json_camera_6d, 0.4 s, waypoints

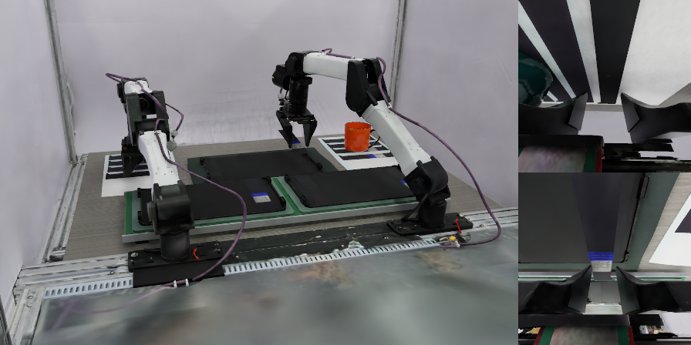R 121 -94 1489, -4 86 51, 97 -9 22, 51. L -396 -16 1474, -1 92 39, 24 38 -89, 68. Camera 565, 0 -93 -38
{"right": {"position": [0.121, -0.094, 1.489], "rotation": [-0.239, -0.506, 0.829, 0.970, -0.092, 0.224], "gripper": 0.051}, "left": {"position": [-0.396, -0.016, 1.474], "rotation": [0.972, -0.081, 0.222, 0.236, 0.382, -0.894], "gripper": 0.068}}

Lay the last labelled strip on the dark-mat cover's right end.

{"right": {"position": [0.132, -0.068, 1.509], "rotation": [-0.248, -0.449, 0.859, 0.969, -0.096, 0.229], "gripper": 0.041}, "left": {"position": [-0.396, -0.015, 1.474], "rotation": [0.970, -0.081, 0.229, 0.242, 0.380, -0.893], "gripper": 0.068}}
